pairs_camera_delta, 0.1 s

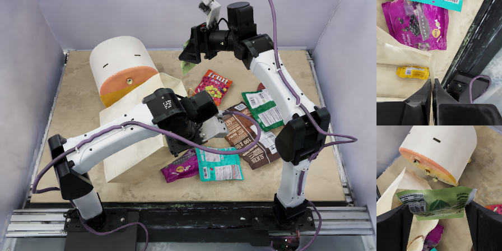R 2 -228 856, -84 -18 51, 53 -48 70, 70. L -26 69 798, 18 36 91, 33 86 -40, 2. Camera 972, 0 -48 -87

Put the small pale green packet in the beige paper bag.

R: position x=-37 y=+28 z=-41 rotation rx=+2.9 ry=-16.7 rz=-8.1 grip=-2 | L: position x=+0 y=+0 z=+0 rotation rx=+0.0 ry=-0.1 rz=+0.1 grip=-2
